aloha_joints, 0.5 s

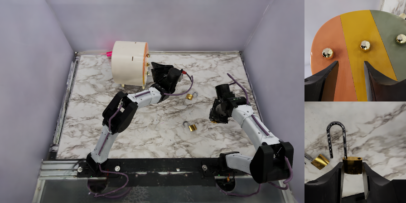R joints 8 70 49 -50 10 28, 228 -283 90, 32 -11 -94, -36 -93 -1, 31. L joints -45 128 94 12 -54 75, 502 27 174, 96 19 -22, -22 2 -97, 42. Camera -154 49 962, 49 -1 -87, -1 -100 0
[-0.787, 2.231, 1.641, 0.206, -0.948, 1.307, 0.46, 0.140, 1.228, 0.860, -0.879, 0.167, 0.484, 0.34]

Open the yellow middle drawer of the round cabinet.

[-0.794, 2.278, 1.681, 0.131, -0.960, 1.261, 0.46, 0.140, 1.228, 0.860, -0.879, 0.167, 0.484, 0.00]
